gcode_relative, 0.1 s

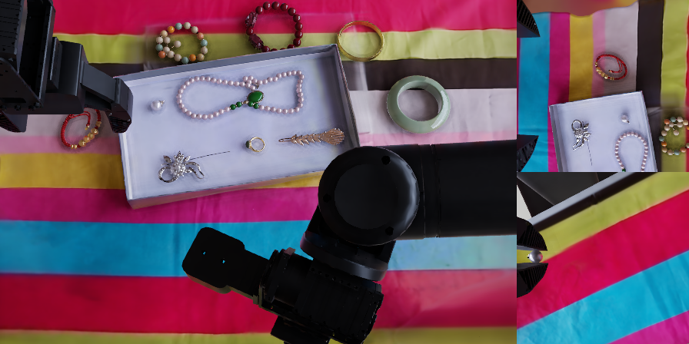R 245 -41 50, -1 0 -100, 91 -42 0, 13. L 446 210 156, 0 0 -100, -2 -100 0, 94. Camera 145 7 851, 34 0 -94, -1 -100 -1

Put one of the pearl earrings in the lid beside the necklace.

T1 G91 G1 X0.2 Y-0.1 Z2.6 A0.0 B0.0 C0.0 S6.0
T2 G91 G1 X-0.1 Y-0.5 Z-0.2 A0.0 B0.0 C0.0 S94.1
